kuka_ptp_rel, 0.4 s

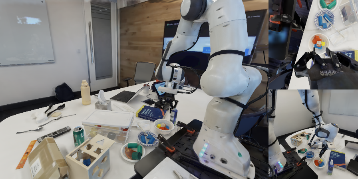R joints -17 19 -13 -142 23 148 26, 359 -197 171, -10 22 -97, 97 22 -5, 50. Camera -93 579 633, 68 -65 -33, -68 -73 4

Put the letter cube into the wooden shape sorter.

PTP_REL {A1 -0.91, A2 3.66, A3 1.23, A4 1.53, A5 2.29, A6 1.35, A7 0.05}
GRIP(50.2)
